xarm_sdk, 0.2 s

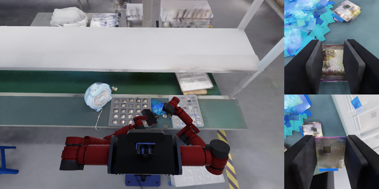R 385 -231 85, 0 0 -100, -36 -93 1, 28. L 380 -111 25, 33 -62 -71, -89 -46 0, 22. Camera -99 12 1324, 48 0 -88, 1 -100 0
right.set_servo_cartesian([385.2, -230.7, 84.6, 179.7, 0.1, -21.0])
right.set_gripper_position(306)
left.set_servo_cartesian([380.0, -111.3, 25.2, -179.7, -44.6, -62.5])
left.set_gripper_position(236)

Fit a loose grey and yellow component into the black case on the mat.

right.set_servo_cartesian([385.3, -230.6, 84.3, 179.7, 0.1, -21.0])
right.set_gripper_position(231)
left.set_servo_cartesian([381.7, -110.1, 39.9, -179.8, -44.8, -62.5])
left.set_gripper_position(312)
